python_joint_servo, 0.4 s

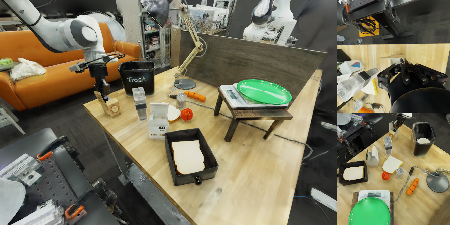R joints 48 27 -17 -124 0 130 34, 415 208 61, -24 -30 -92, 3 95 -32, 7. Camera 197 -385 445, 59 50 -63, 65 -76 1
arm.servo_j([0.835, 0.477, -0.303, -2.166, -0.007, 2.277, 0.595])
arm.gripper.move(0.007)

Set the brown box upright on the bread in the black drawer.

arm.servo_j([0.922, 0.579, -0.355, -2.030, -0.111, 2.102, 0.741])
